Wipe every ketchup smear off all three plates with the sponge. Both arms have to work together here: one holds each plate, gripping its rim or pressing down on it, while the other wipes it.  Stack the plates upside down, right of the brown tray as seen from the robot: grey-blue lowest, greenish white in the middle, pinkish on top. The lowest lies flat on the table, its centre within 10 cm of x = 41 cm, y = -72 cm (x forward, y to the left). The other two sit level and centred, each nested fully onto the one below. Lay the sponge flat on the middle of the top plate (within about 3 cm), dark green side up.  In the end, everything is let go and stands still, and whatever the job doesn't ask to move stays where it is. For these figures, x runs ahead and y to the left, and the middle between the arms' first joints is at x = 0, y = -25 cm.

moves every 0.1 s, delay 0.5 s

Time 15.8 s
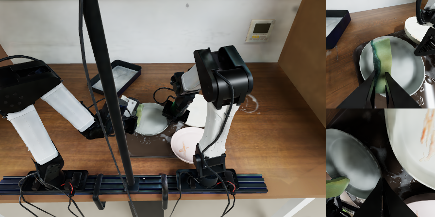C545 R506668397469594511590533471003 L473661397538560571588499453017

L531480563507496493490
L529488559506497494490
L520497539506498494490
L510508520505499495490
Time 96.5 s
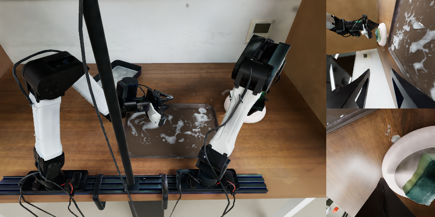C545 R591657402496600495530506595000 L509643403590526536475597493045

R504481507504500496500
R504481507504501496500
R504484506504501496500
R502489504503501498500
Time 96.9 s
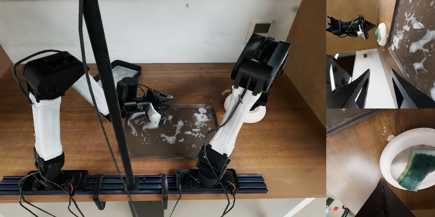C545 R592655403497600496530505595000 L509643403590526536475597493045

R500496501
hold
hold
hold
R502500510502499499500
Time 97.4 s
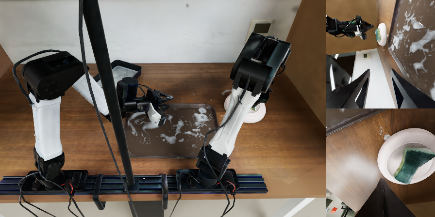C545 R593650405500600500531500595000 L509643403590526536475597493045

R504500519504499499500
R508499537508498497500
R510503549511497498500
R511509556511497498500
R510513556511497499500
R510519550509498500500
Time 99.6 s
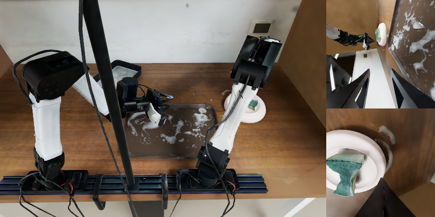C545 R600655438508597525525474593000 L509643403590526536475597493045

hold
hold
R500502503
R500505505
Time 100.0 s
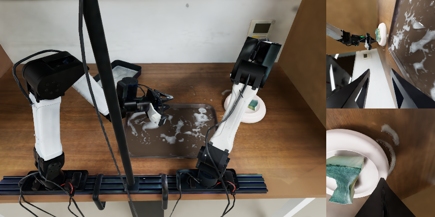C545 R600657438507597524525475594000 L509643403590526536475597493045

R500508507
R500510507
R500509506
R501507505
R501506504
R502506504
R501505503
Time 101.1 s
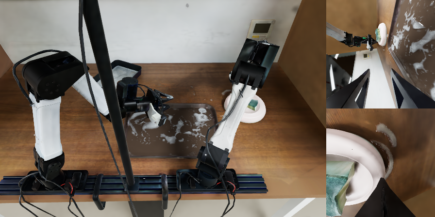C545 R601661442507597524525475594000 L509643403590526536475597493045

R500503499
R500503499
R500503499
R500503499
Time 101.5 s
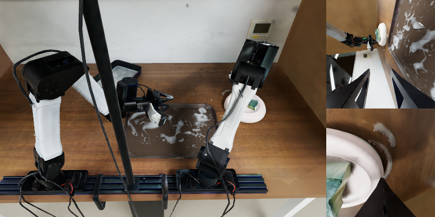C545 R601661443507597524525475594000 L509643403590526536475597493045

R500502499
R500502499
R500502499
R500502499
R500502498
R500502498
R500503499
R500504500
R501505502
R501505502
R501505502
R501504501
R501502500
hold
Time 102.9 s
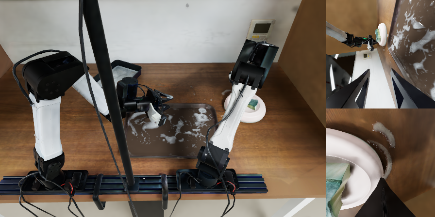C545 R601662444507597525525475594000 L509643403590526536475597493045

hold
hold
R501497500
R501493500
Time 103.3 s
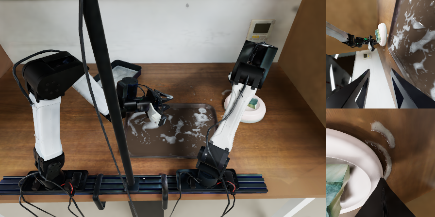C545 R601664445506597524525475594000 L509643403590526536475597493045

R502483502
R503473505
R504457508507500496514
R504446509511500493507
R500436495513500491510
R499420486517500489505
R495423463514500490515
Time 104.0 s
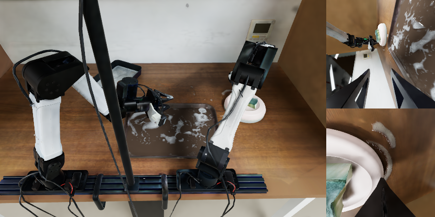C545 R601661444506597522525477594000 L509643403590526536475597493045

R493436446511500493511
R493453432507500495516
R494461429506499496512
R491462430506498496517
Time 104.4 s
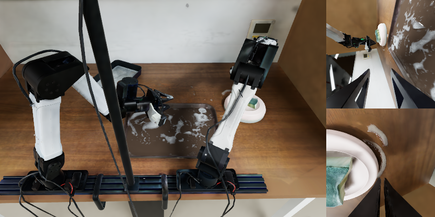C545 R601650444511595531524468592013 L509643403590526536475597493045

R489461432507497496511
R489464438507496496513
R488469444506496497508
R489478460504495498507
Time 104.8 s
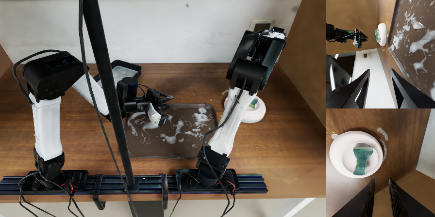C545 R599636425517592537524460589035 L509643403590526536475597493045

R489485472503495499500
R491491485503496499500
R492494490503497499500
R493494493503498499500
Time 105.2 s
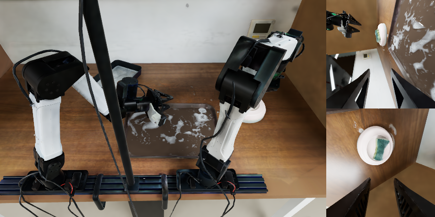C545 R598625404520589541523455586053 L509643403590526536475597493045

R494493494503498499500
R495492494503498499500
R495492494503499499500
R496493495
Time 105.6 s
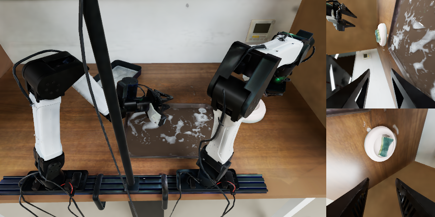C545 R597623399519589542521454586056 L509643403590526536475597493045

R497497497
R499501498
hold
hold
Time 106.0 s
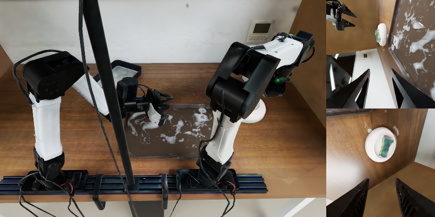C545 R596622398519588543520453586056 L509643403590526536475597493045

hold
hold
hold
hold
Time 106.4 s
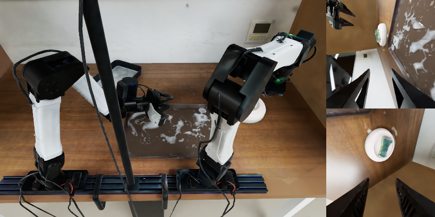C545 R596621397519587545520452585056 L509643403590526536475597493045

hold
hold
hold
hold
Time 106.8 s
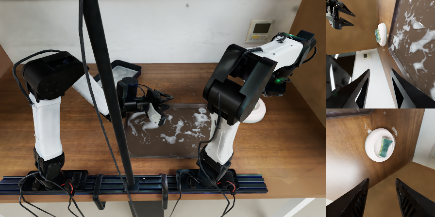C545 R596621397519587545520452585056 L509643403590526536475597493045

hold
hold
hold
hold
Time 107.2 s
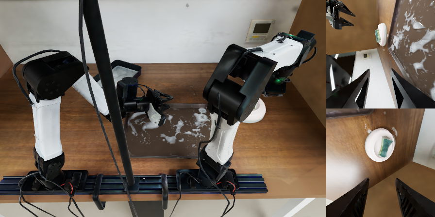C545 R596621397519587545520452585056 L509643403590526536475597493045

done
